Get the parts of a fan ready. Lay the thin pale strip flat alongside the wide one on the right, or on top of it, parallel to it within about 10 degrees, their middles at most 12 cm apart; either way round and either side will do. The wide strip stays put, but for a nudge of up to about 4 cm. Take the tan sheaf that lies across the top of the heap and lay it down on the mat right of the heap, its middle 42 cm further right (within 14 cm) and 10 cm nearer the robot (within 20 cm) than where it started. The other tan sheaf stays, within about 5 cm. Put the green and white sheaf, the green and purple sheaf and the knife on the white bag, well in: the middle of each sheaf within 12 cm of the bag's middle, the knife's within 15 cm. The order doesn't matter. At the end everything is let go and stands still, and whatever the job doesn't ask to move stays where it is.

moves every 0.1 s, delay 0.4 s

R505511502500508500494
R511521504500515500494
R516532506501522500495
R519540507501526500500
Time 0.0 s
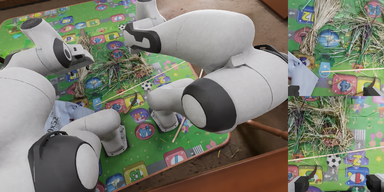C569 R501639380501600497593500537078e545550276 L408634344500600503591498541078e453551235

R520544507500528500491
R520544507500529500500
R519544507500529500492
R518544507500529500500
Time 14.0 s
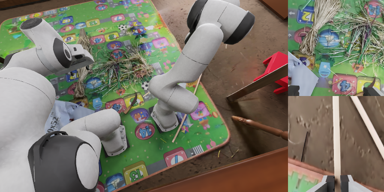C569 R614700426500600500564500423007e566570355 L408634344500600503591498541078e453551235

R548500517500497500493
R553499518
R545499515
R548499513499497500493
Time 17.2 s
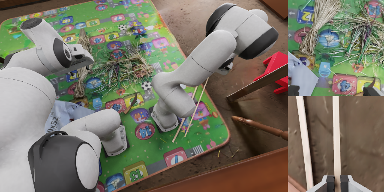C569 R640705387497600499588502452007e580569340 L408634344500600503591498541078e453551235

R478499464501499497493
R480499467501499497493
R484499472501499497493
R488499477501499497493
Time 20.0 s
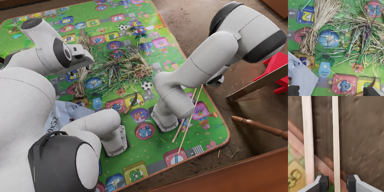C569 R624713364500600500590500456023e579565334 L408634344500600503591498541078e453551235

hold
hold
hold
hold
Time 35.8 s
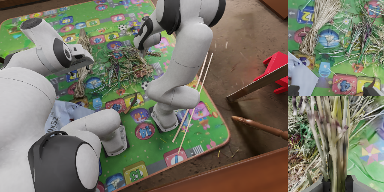C569 R505689427499600497542503591017e536557350 L408634344500600503591498541078e453551235

R530490504503513500490
R532491504503514500490
R534491504503514500490
R540491505503516499490
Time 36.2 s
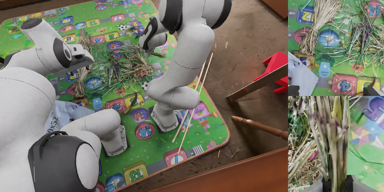C569 R516689427500600497553503585017e538556348 L408634344500600503591498541078e453551235

R530491505503513499490
R532493505503514499490
R533495506503515499490
R536497506503517499490
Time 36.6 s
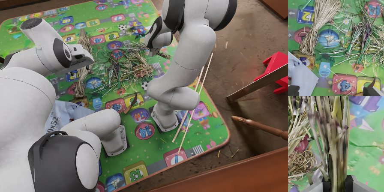C569 R528689427499600497564503577017e541556347 L408634344500600503591498541078e453551235

R538505507503516499490
R537514508503516499490
R526515509503512500490
R520524510503508500490
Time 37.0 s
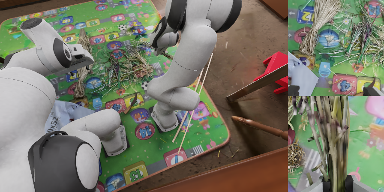C569 R539690427499600497574503567017e543556347 L408634344500600503591498541078e453551235

R516530513503506500490
R510524514503504500490
R509526515502503499490
R507524515502502498490
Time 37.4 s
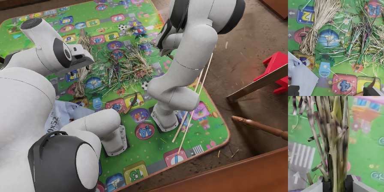C569 R551693426500600497582502557017e547558348 L408634344500600503591498541078e453551235

R506523515503501498490
R505520515503501498490
R503517515503501498490
R502514515502501497490
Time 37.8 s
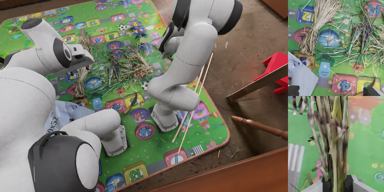C569 R554702425498600497585503553017e550562354 L408634344500600503591498541078e453551235

R502511515503500497490
R501509515503500497490
R502508514503500497490
R502507514502500497490
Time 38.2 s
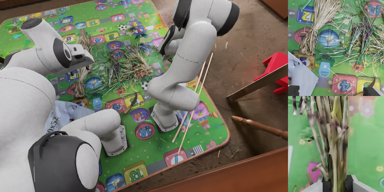C569 R556708425497600497586504552017e552566358 L408634344500600503591498541078e453551235

R502507514502500497490
R501505514502501497490
R501503513503501497490
R501501513503500497490
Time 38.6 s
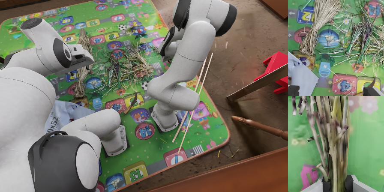C569 R557712426497600498586504551017e553569360 L408634344500600503591498541078e453551235

R500499512503500497490
R500498512502500497530
R500498512502500497530
R500498511502500498528
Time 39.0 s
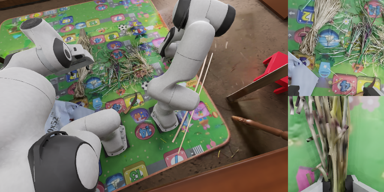C569 R557713426497600498586504551017e553570361 L408634344500600503591498541078e453551235

R499499508502500499507
R500500504
hold
hold
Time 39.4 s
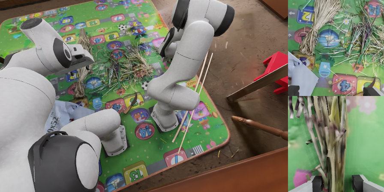C569 R557713428499600499586502551043e553570362 L408634344500600503591498541078e453551235

hold
hold
hold
hold
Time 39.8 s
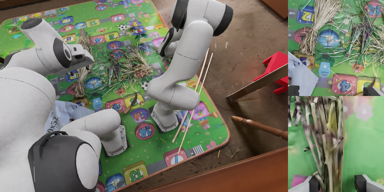C569 R557713429500600500586500551046e552570362 L408634344500600503591498541078e453551235

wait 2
R500486499 L512509498498504500500
R500472499 L524517496497509501500
R500472499 L524517496497509500500
R499462496 L531520495496511501500
R498456492 L534522495497513501500
R498450490497500501500 L539526494496515501500
R497459489497500501500 L531520496498512500500
R497457488497499502500 L532521496498512500500
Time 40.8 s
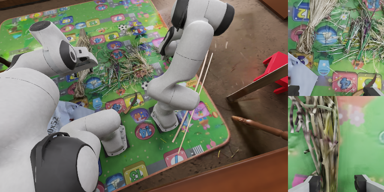C569 R558709431500600502586499551046e552569360 L413638343500600500593500536078e453551235

R497456488497499502500 L534522497498512499500
R497452488497499502500 L539526496498514500500
R497461488497499502500 L531521498499511500500
R496460487498498502500 L532523498498512500500
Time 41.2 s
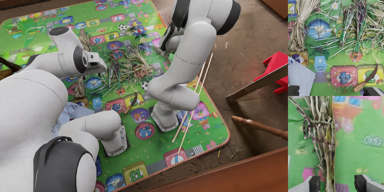C569 R558698432502600502587497550046e550563354 L422644340498600494597503524078e451551234

R496459487498498503500 L534524498498513499500
R496455487498498503500 L539528497497515499500
R496464487497498502500 L531523498498511499500
R496469487497498502500 L532524498497512499500
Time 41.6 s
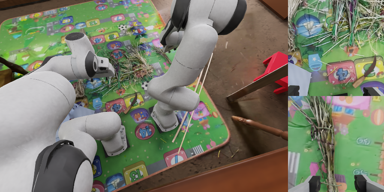C569 R559687433502600502587497549046e547557347 L431650339496599490599505513078e450551235

R495474487497498502500 L534525498497512499500
R495475488498498503500 L539529497496514499500
R495481488498498503500 L532523498497511499500
R495486489498498503500 L531526495497512499500
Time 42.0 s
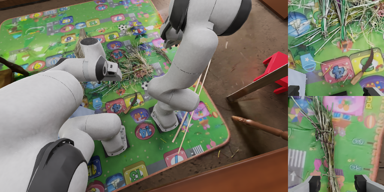C569 R559677432502600502587497549046e545553341 L440656337494599487600506501078e448550238

R495492488497498503500 L531529494496513499500
R495495488497498503500 L534533491496515499500
R495496489497498503500 L535538487495516499500
R495496489498498503500 L533540484494517499500
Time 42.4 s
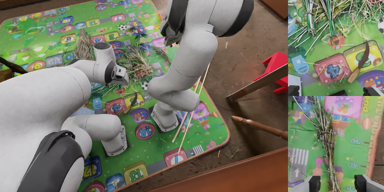C569 R559671432502600502587497549046e543551337 L449663335492598483599506489078e446548244

R496495491498498503500 L530541482494517498500
R497496494 L525542480494517498486
R499497497 L520543477494516498486
L517544475494516499500
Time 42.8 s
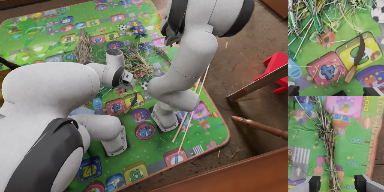C569 R559671431501600501587498549046e542551336 L457671332488597480597507475078e446546252

L512533482496512499506
L509532482496512499491
L506530482497512499491
L505530481497512499500
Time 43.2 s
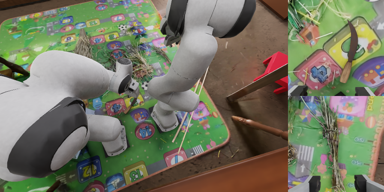C569 R558669429499600500586501551046e542550335 L464682325485596476592504460061e448544263

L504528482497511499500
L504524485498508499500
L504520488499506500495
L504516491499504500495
